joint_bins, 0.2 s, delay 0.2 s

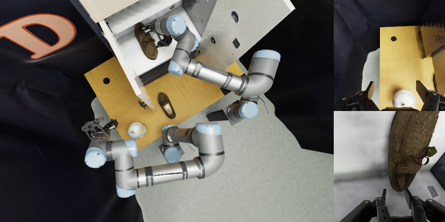R joints -50 -112 -66 -51 75 213, 744 47 444, 65 20 -73, -9 98 19, 42. L joints -24 -66 -102 -90 64 63, 375 531 430, 48 0 -88, 0 -100 0, 87. Camera 204 233 1288, 7 -4 -100, -50 -87 0

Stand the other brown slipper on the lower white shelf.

137 147 118 103 132 136 121 128 128 128 128 128 128 253
